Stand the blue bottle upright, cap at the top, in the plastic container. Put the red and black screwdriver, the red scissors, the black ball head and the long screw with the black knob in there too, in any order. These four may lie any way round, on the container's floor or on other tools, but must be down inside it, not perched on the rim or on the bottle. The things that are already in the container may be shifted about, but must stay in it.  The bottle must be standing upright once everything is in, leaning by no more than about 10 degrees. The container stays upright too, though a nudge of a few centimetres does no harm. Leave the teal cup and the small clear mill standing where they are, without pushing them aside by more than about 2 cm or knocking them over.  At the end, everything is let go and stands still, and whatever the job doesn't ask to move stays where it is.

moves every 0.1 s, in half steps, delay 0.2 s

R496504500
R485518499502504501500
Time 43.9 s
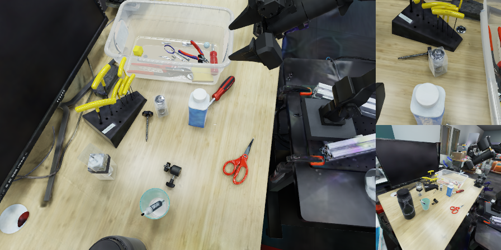C563 R524598351424564506508500600086

R474538497501506503500
R464558494503508504500
R462570491502510505500
R465580486501512507500
R472584485501514510500
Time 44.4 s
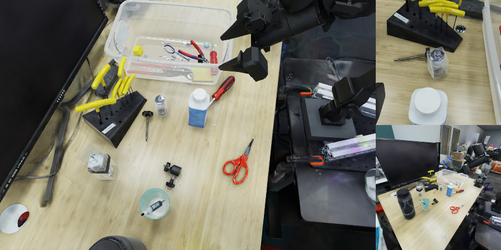C563 R518608349423563511512498599086

R480584482501512510500
R489580483502512508500
R499572486501512507500
R504560488500510509500
R506542492500506509500
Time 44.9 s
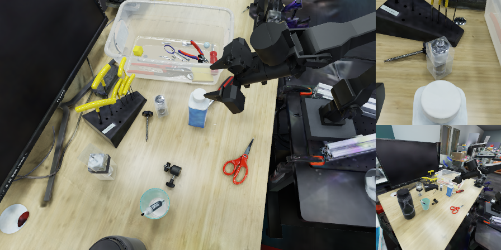C563 R514627345420558519522498598086

R506526497500504504500
R503510499
hold
hold
R499496502
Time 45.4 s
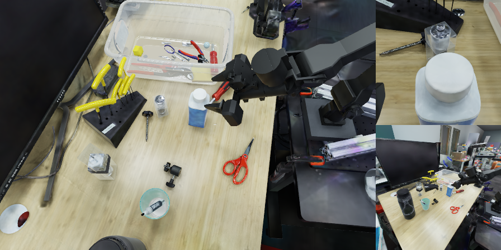C563 R515635343419554522526499597086

R499496502
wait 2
R489506503500492500489
R480512507500482500489
R476516507500476500500
R485514503500484500505
R485512503
R481516501
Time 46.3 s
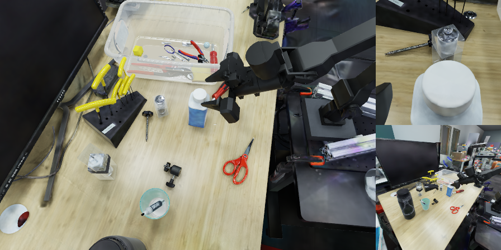C563 R512637345417554513516499599076

R481514501
R484510500500500500485
R486510501500500500485
R490506501500500500460
R496502500500498500460
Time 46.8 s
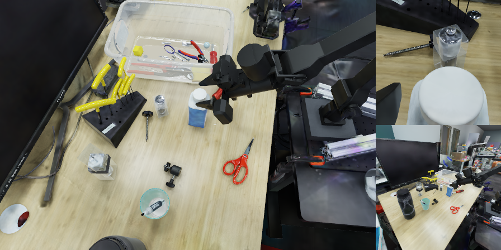C563 R508640345417554513515499599059

R498500499500498500460
R500500500500500500466
R500502500500500500467
R500500500501500498467
R500486500
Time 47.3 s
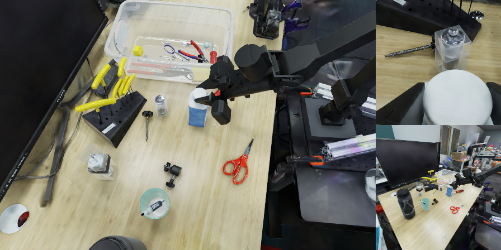C563 R507641345417554512514500599034

R498470499
R503448504
R504426502
R506400506500504504490
R511384513501508503490
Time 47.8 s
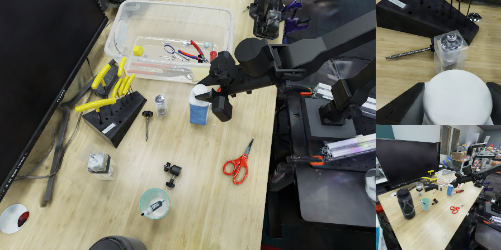C563 R507633346418556512514499599034

R521378520501510503490
R526380523499512502490
R537388533500512500490
R543388539502512501490
R554398547501512503490
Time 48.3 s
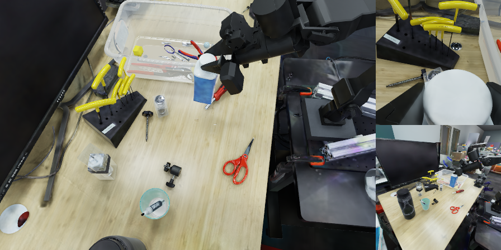C563 R512605350419555519522500597034

R560406553501510503490
R552432546499510502490
R540452535500510500490
R519476515500506500490
R509490505
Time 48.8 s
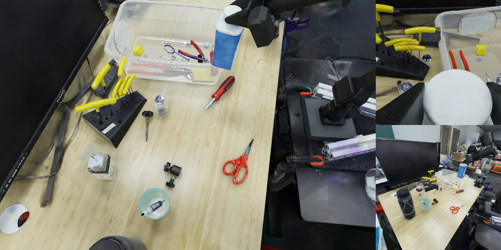C563 R523586362421555526531499595034

hold
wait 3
R495498502
R477498508
R455500517500498500490
R431504527
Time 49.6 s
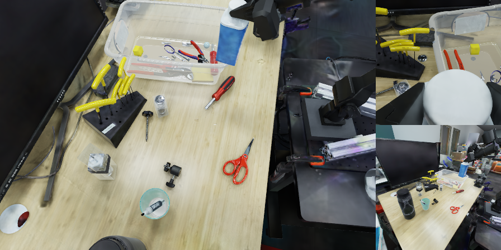C563 R524585362421555527532499595034

R413510535500494500490
R397518547501492498490
R388528560501492498490
R382540571498492499490
R384552581500494500490
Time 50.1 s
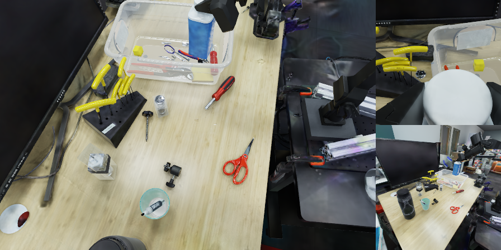C563 R501590373421556524529499596034

R389564588500492500490
R399576595500492500490
R412584600499492502490
R426586596501494503490
R438584589501494503490
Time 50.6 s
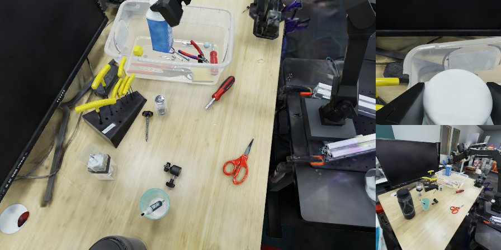C563 R477606393420557519524501597034

R453578579501494503490
R468568564501494503490
R479552548
R488528527
R494506508
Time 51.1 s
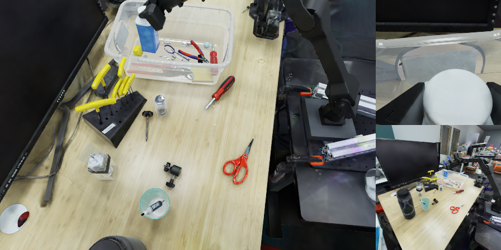C563 R465629414419557515520502598034

hold
R499494497
hold
hold
hold
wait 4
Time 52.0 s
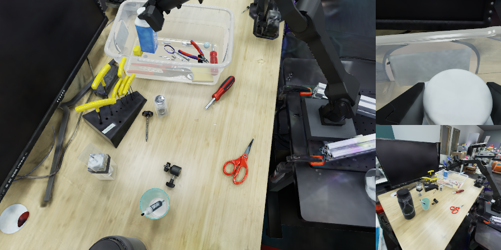C563 R464630415418556515519502598034

R502514501
R501524503
R498532499
R498532499
R500532500
R502532501
R499532497
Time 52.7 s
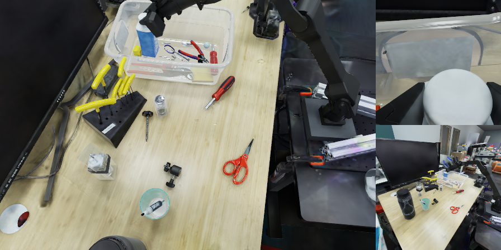C563 R464637415418556515519502598034

R499522502
R500516500
R500520500
R502516501500500500539
R502510501500500500539
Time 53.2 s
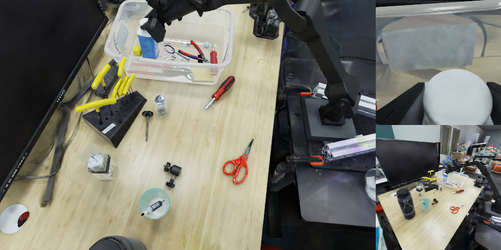C563 R464640415418555515519502598034

R501510498498500499537
R502506501498500499516
R503506499
R504502497
R510486499
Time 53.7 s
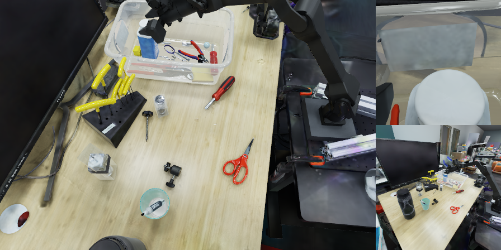C563 R464640415417554515519502598073

R514472499
R526446498509506496500
R532422495519510494500
R532422495524512493486
R527430496523512494486
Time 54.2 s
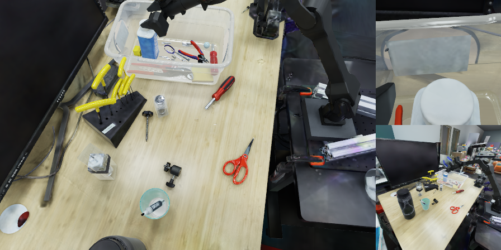C563 R468631415418554518520498598072

R518454501522514493495
R509468500522514493508
R504488502514508494500
R503500504506502497500
R501508503
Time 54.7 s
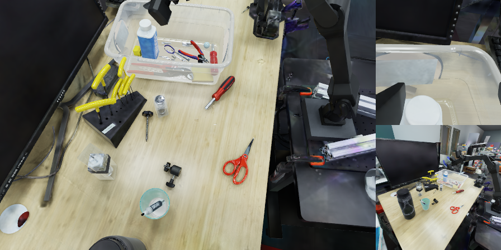C563 R472616414423552537529477593059

R500508500
R500508500
R500506500
R502506501
R500504500
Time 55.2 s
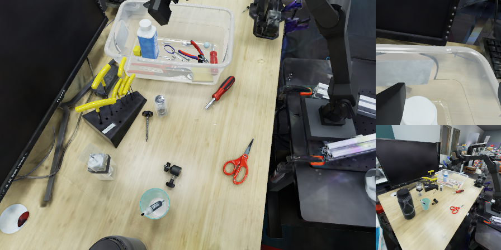C563 R472615414423551538529475592059

R500504500
hold
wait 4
R497506485499498497500
R493522442498488492500
R490546379496472482500
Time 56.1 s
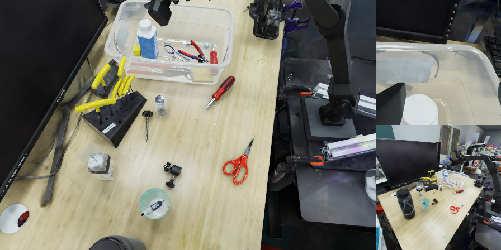C563 R472616414423552538529475593059

R501570321495458472500
R521584280496448466500
R551596253497440460500
R586600242498434458500
R623602246500430457500
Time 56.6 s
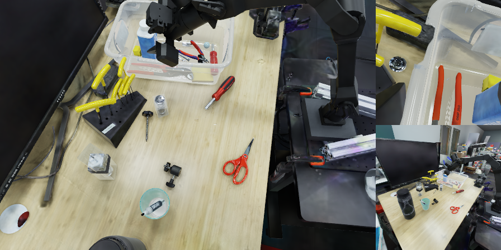C563 R475630376428568512494476597059

R657600267500430457500
R679592299502432458500
R688582340505436462500
R681568379506442467500
R661556416504452472500
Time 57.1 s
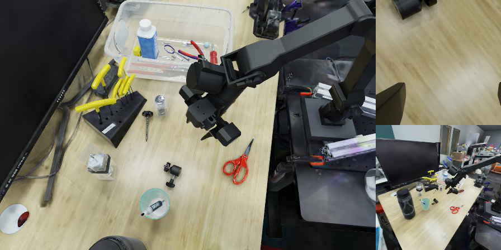C563 R516654315466591476430492571059

R623538448502464479500
R573522474502478488500
R528506490502490496500
R507502499
hold
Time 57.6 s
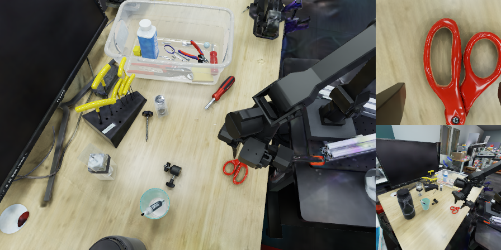C563 R542662303487595472413503549059

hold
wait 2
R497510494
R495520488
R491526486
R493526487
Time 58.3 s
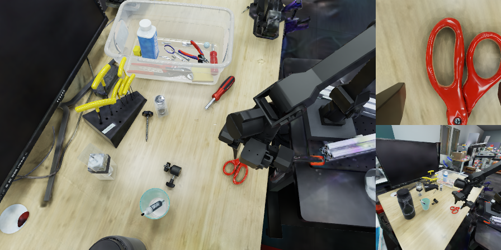C563 R542664302487595472412502548059

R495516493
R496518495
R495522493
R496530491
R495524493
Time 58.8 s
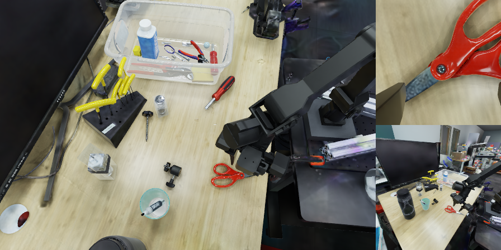C563 R541669301487595472412502548059

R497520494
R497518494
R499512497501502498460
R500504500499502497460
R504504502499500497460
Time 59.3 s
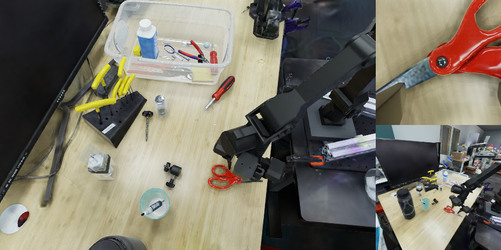C563 R539673299486595472413502548052

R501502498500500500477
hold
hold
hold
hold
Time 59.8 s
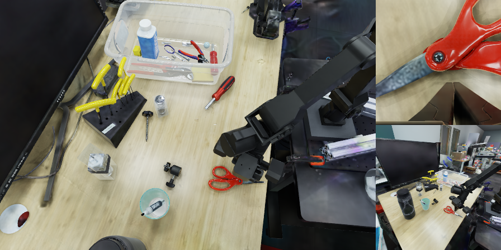C563 R540674299487595472413503549000

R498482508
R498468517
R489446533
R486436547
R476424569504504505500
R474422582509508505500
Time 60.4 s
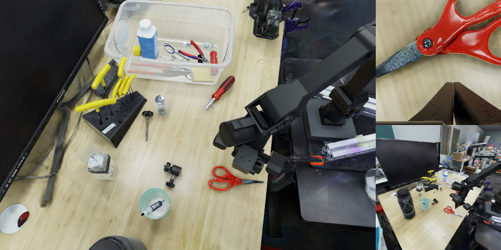C563 R539667303488595472413503549000

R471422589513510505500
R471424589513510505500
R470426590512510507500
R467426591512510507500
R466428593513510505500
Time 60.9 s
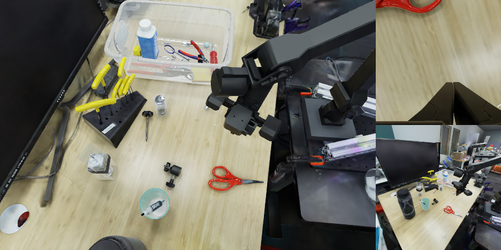C563 R532649323483597481417496555000

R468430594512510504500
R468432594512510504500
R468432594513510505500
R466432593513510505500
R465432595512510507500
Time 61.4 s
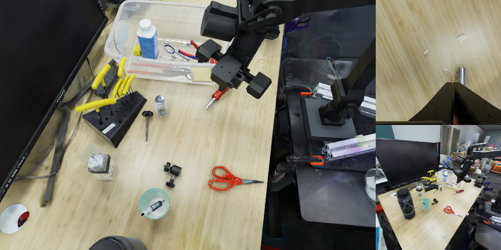C563 R523631346478597491422487561000

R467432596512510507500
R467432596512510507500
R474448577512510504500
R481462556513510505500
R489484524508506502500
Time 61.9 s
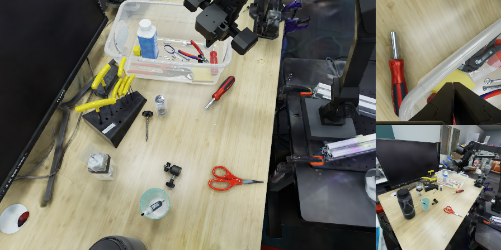C563 R514615369473596503428477566000

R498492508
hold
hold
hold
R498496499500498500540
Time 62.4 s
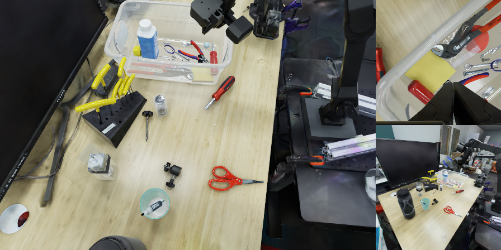C563 R512612374472596509430473567000

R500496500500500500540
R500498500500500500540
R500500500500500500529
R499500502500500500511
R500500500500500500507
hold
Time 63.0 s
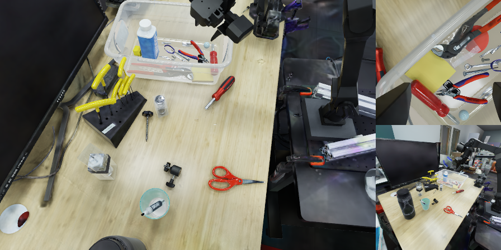C563 R512612374472596509430473567056

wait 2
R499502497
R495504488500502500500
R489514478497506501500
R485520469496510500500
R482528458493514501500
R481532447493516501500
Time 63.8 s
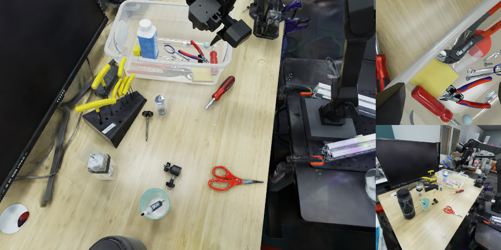C563 R510614370472596508433474569059

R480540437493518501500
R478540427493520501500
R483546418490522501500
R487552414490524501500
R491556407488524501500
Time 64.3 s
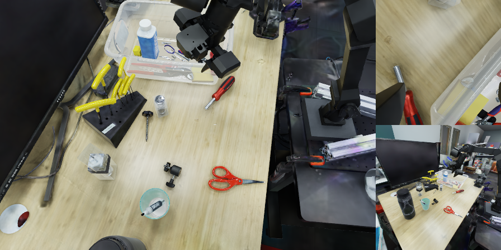C563 R506622356473596507443478579059

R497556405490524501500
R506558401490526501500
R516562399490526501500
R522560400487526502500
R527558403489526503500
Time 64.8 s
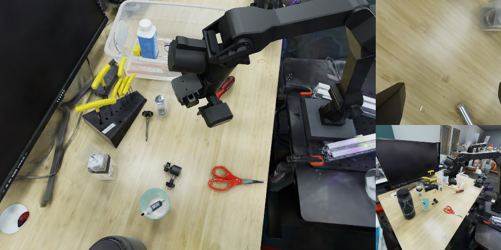C563 R506636332473596506462483591059

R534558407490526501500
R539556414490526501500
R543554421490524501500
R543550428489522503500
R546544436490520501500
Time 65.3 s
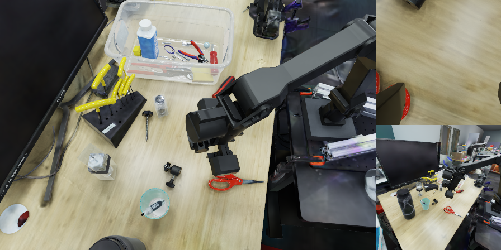C563 R514650309472596505484490598059

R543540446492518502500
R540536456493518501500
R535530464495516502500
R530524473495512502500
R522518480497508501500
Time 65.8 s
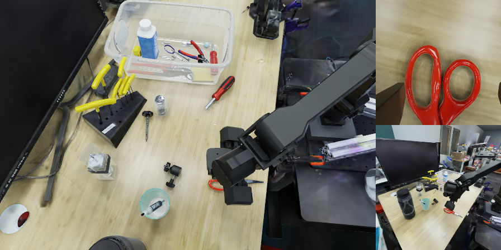C563 R525660295471596504500496600059

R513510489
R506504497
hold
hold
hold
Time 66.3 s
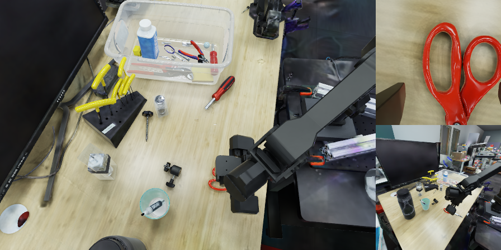C563 R529663292470595504505497600059

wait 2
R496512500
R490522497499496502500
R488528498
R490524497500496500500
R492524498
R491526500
